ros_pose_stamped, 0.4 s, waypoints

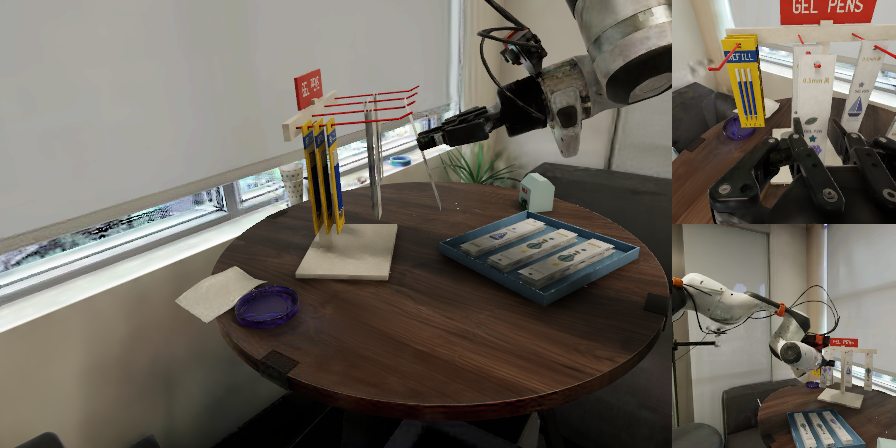R 692 51 220, 81 51 -29, 53 -85 -2, 32. Camera 302 626 386, 67 -63 -39, -71 -70 -9
pose: {position: {x: 0.6915, y: 0.0507, z: 0.2202}, orientation: {x: -0.775, y: -0.216, z: -0.569, w: 0.172}}
gripper: {position: 0.0323}

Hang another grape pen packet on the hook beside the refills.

pose: {position: {x: 0.7216, y: 0.0701, z: 0.2123}, orientation: {x: -0.714, y: -0.212, z: -0.639, w: 0.192}}
gripper: {position: 0.0000}
